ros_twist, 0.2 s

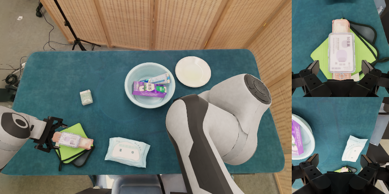R 365 -112 261, -2 37 -93, -100 -6 -1, 85. L 320 364 80, -6 -36 -93, -99 17 0, 85. Camera 226 -29 856, 37 2 -93, 5 -100 0

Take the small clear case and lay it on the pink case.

right_twist: {linear: {x: 0.000, y: 0.000, z: 0.000}, angular: {x: 0.00, y: 0.00, z: 0.00}}
right_gripper: {position: 0.085}
left_twist: {linear: {x: 0.002, y: 0.029, z: 0.169}, angular: {x: 0.00, y: 0.00, z: 0.00}}
left_gripper: {position: 0.085}
